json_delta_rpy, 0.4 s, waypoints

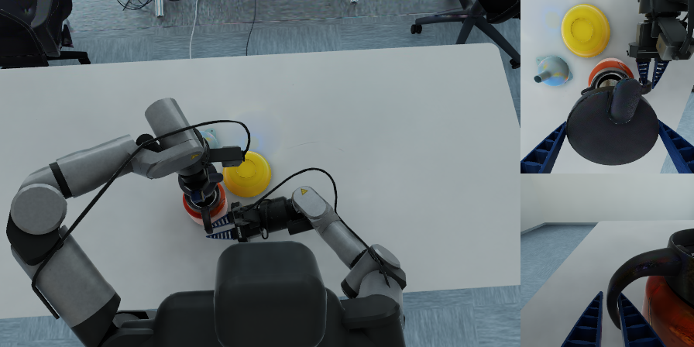R 277 111 97, -19 96 -21, 98 19 0, 16. L 375 118 296, 3 -6 -100, -98 -18 -2, 97. Camera 36 -15 1363, 31 -1 -95, -4 -100 0

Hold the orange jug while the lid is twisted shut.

{"right": {"position": {"x": 0.3, "y": 0.8, "z": 0.8}, "rotation": {"roll": -0.1, "pitch": 0.2, "yaw": 0.0}, "grip": 0.00}, "left": {"position": {"x": -0.8, "y": 6.2, "z": -1.6}, "rotation": {"roll": 1.9, "pitch": 1.3, "yaw": 0.0}, "grip": 0.70}}
